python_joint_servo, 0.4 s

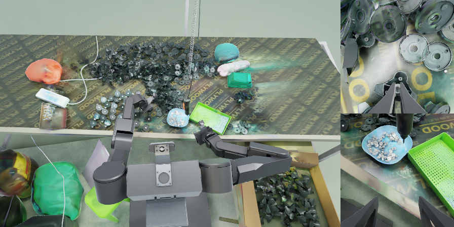R joints -26 63 71 -128 -54 -40 25, 340 -209 124, 67 32 -67, 43 -90 1, 54. L joints 46 -2 -12 41 6 -55 -64, 577 90 30, 16 -30 -94, -87 -49 1, 6. Camera -172 -28 1278, 49 -2 -87, -6 -100 -2
right.servo_j([-0.458, 1.091, 1.244, -2.241, -0.948, -0.695, 0.442])
right.gripper.move(0.054)
left.servo_j([0.809, -0.042, -0.201, 0.713, 0.103, -0.963, -1.121])
left.gripper.move(0.006)

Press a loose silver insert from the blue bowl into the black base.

right.gripper.move(0.055)
left.servo_j([0.807, -0.044, -0.207, 0.714, 0.094, -0.962, -1.116])
left.gripper.move(0.020)
